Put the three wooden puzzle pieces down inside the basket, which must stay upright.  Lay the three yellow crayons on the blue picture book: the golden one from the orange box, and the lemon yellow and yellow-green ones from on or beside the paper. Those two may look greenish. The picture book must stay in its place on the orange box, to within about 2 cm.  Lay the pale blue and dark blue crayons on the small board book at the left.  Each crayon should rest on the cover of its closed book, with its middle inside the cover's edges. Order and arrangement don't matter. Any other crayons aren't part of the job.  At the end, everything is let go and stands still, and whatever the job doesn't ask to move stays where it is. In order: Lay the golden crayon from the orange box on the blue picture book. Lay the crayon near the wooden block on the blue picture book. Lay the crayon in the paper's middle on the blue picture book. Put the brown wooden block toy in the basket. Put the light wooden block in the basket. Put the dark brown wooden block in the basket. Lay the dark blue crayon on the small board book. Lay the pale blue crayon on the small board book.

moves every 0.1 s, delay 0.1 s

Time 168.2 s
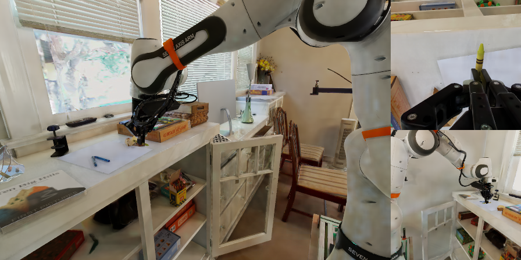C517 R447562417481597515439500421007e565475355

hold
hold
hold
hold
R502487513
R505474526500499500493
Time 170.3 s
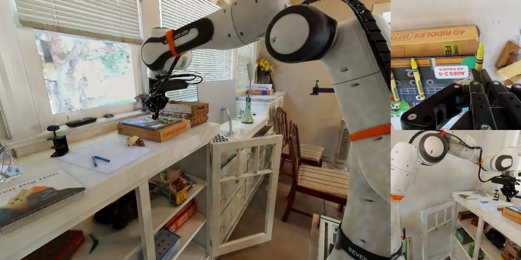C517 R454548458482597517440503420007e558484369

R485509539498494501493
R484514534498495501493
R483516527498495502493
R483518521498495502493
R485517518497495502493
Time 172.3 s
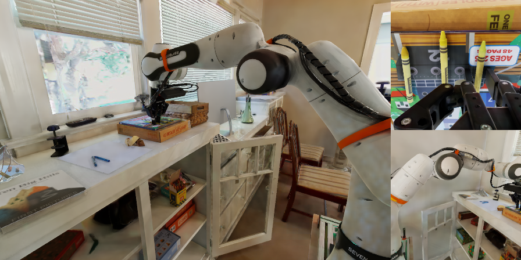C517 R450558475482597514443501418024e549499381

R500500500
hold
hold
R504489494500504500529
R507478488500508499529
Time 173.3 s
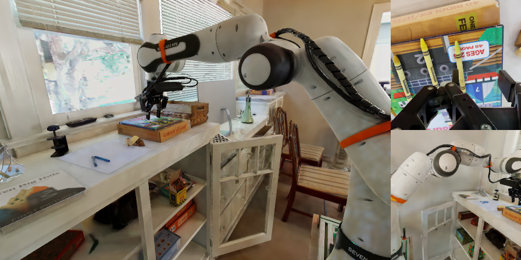C517 R448549465484598515426498432053e548495376

R497486452502530497500
R494493456502530498500
R491496459503530498500
R489501465503529499500
R488503472503527499500
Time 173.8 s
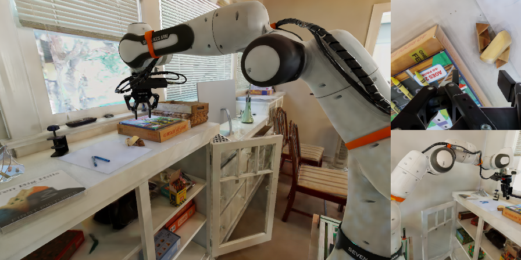C517 R441546447491598518408499460053e545493368

R488505480504523499500
R489507491504519499500
R490507499505515499500
R491506504505513499500
R492503505505511499500
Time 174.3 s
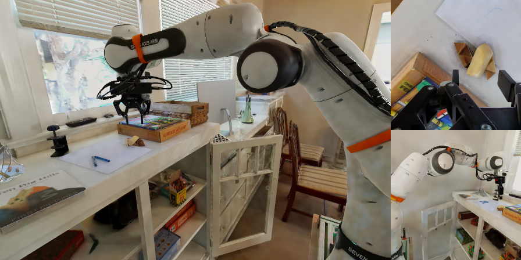C517 R436551440495598520402499479053e541496365

R493501504505509499500
R493500503504508499500
R493499502504508499500
R493499502504508499500
R493498502504507500500
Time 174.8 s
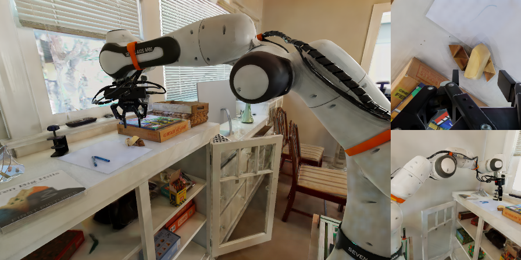C517 R433554441497598521401500486053e538501366

R495497503504506500500
R498495503504505500500
R500494503503504500500
R501493502503504500500
R501493501503504500500
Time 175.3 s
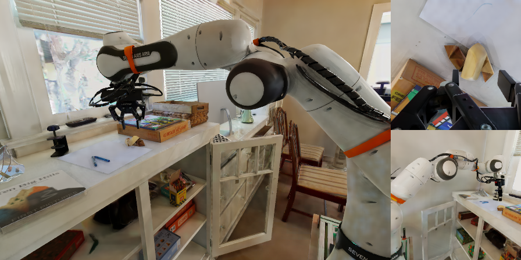C517 R432555441497598522401500488053e537503367

R501494501503503499500
R501496500
hold
hold
R500502501
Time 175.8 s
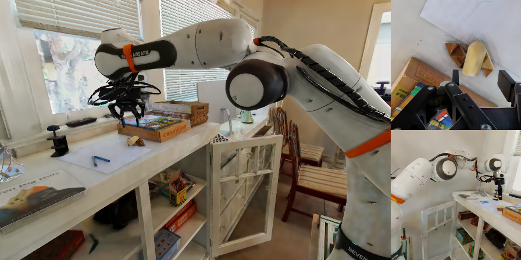C517 R432553441499597524400501491053e536503366

R500501501
hold
hold
hold
hold
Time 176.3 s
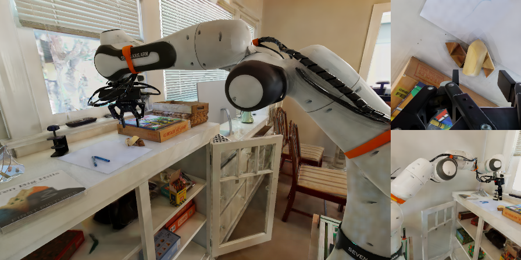C517 R432553441499597525400501491053e536504365

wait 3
R498508495506504501500
R496516489512508501500
R494526486517510501500
R495532482518511501500
R500524485512508502500
R506521494507505502500
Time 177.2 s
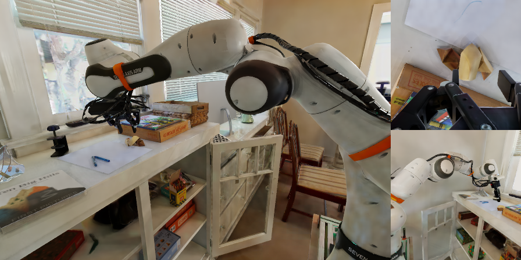C517 R428561438504590543400503503053e534503359

R509516504503503503500
R510514509501501503500
R508513507
R506512503500500502500
R504511500
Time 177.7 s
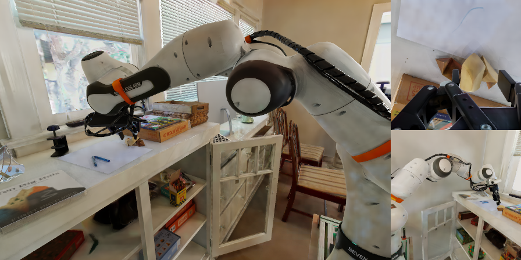C517 R429566440505589546400503506053e533503356

R503511500
R502511501501500503500
R501512501
R501510500
R501507499
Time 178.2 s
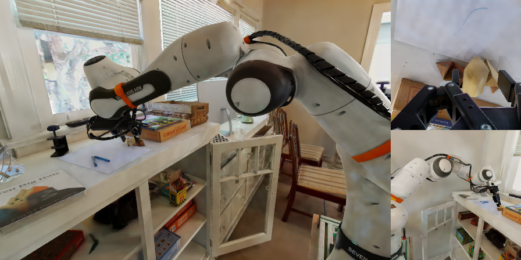C517 R430569441505588547400502508053e533503356

R501505498
R501504498
R501504497
R501504497
R503504497
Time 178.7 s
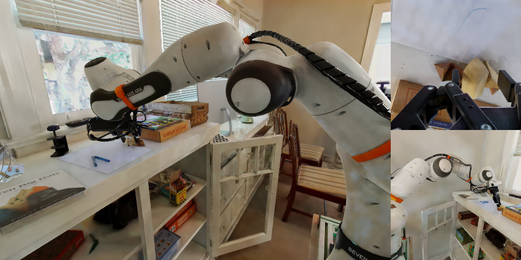C517 R429569442504588547400500507053e534503356

R505503497
R506501497
R505500498
R504500499
hold
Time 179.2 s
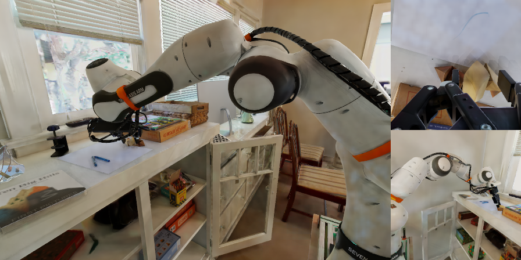C517 R430570441503588547400500507053e534501355

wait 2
R498500500
R498500500
R498500501
R498500501
R498500501
R498500501
R498500501
R498501502
R498501502
R498501502500500500460
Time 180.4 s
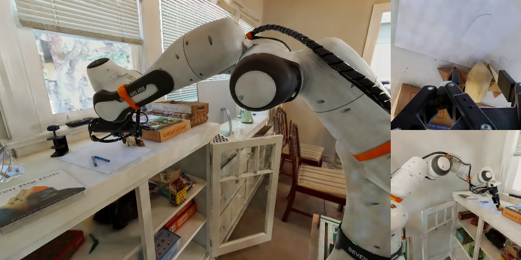C517 R430570441503588547400500507053e535500355

R498501502500500500460
R498501502500500500460
R498501502500500500460
R498501502500500500468
R499501502500500500469
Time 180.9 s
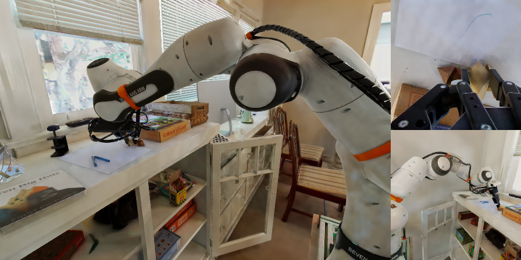C517 R430570441503588547400500507031e535501355

R499501502500500500469
hold
hold
hold
hold
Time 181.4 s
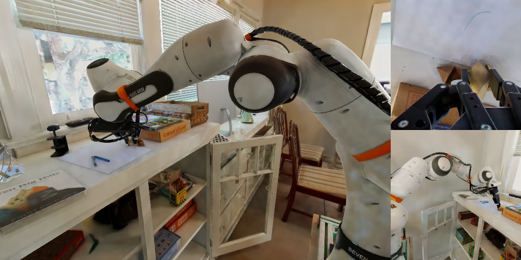C517 R430570442503588547400500507031e535501355

R501494499
R501487499
R501471495
R502457490
R503463490
R505473491
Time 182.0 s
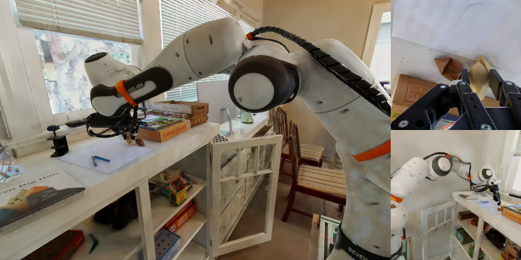C517 R428562441502588548400498507031e535501356

R507486493498499498490
R508494494498499497490
R508496495498499497490
R506496495498499498490
R504495495
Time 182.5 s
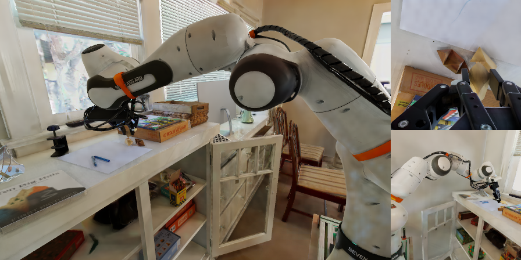C517 R429560440503588547400500507031e535500355

R503496496
R502499496
R501501496
R500503497
R500504498
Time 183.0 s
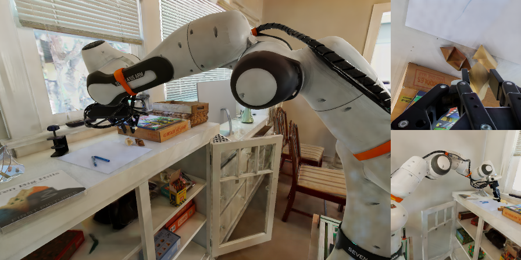C517 R430558440503588547400500507031e536500355

R501504499
R501503500
hold
hold
hold
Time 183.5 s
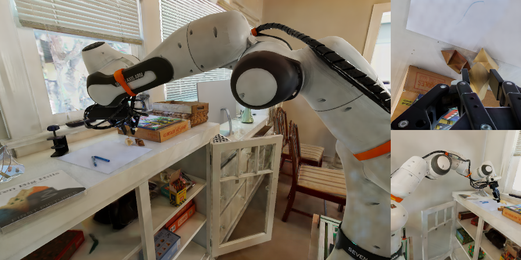C517 R430559439504589546400501507031e536499355

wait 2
R513488506501495499490
R526478512501490498490
R534471521502487498490
R539468528503487497490
R540470530503487497490
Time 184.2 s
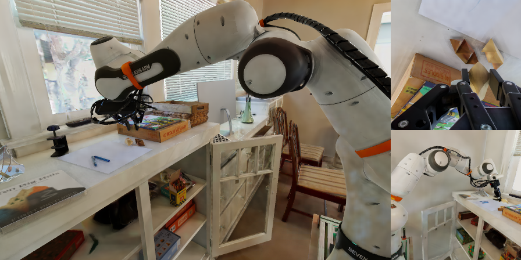C517 R436553444501589546400502497031e541493355

R529481522503490498490
R525485525503490498490
R524486530504489497490
R526483537505487497490
R520485531505490498490
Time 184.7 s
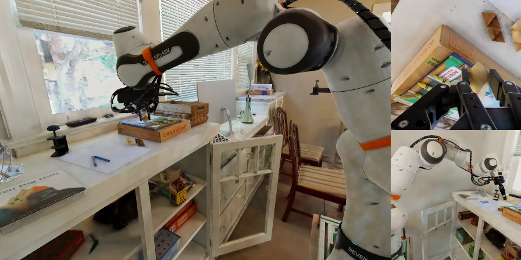C517 R447546452497588547401505484031e550485356

R521484533505490498490
R522482535505489497490
R524481540505488497490
R519484534505491497490
R519485536505491497490
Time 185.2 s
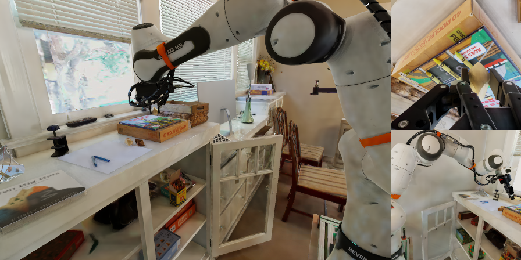C517 R455541463494588548404508472031e555482359

R518485537505490497490
R520484542505488497490
R516487534504491498490
R516488535504490498490
R515488536504489498490
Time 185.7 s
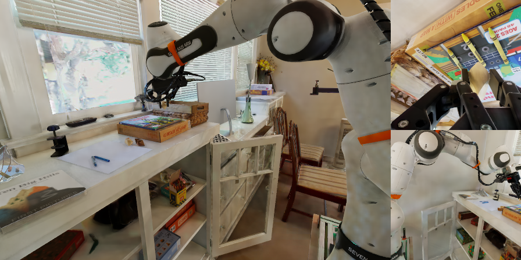C517 R463536474492586550408513462031e558480362

R517488541504488498490
R513490533503491499490
R513491536503491499490
R512490538504489499490
R514489544504488498490
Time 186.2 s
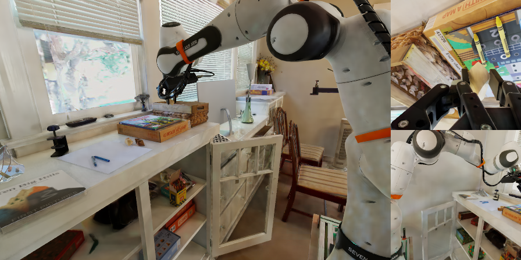C517 R470534485488585551414517452031e561480365

R510491536504491498490
R510492540504491498490
R507493543505490498490
R509493550506488497490
R505495544505491498490
